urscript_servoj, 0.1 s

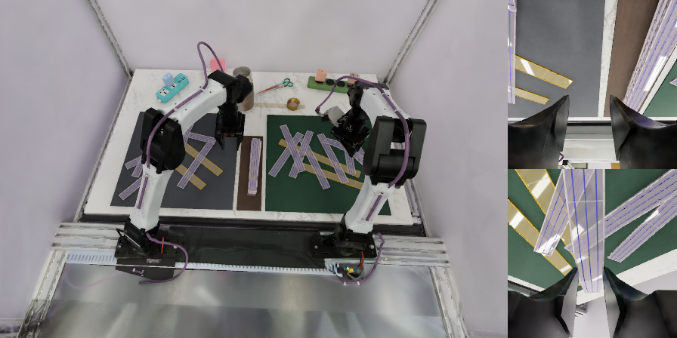R joints -7 106 82 -66 1 -51, 315 -366 79, 0 0 -100, 72 -70 0, 27. L joints -34 132 122 -81 0 -31, 332 57 86, -2 1 -100, -5 -100 -1, 44. Camera -199 -35 866, 49 1 -87, 1 -100 -1
servoj([-0.1201, 1.8544, 1.4343, -1.1600, 0.0113, -0.8983]) # right
rq_move(174) # right
servoj([-0.5995, 2.2986, 2.1238, -1.4087, -0.0038, -0.5458]) # left
rq_move(122) # left

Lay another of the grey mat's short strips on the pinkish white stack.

servoj([0.0465, 1.7924, 1.4910, -1.2893, 0.0075, -0.5364]) # right
rq_move(193) # right
servoj([-0.4046, 2.2306, 1.9846, -1.3370, -0.0102, -0.2741]) # left
rq_move(119) # left
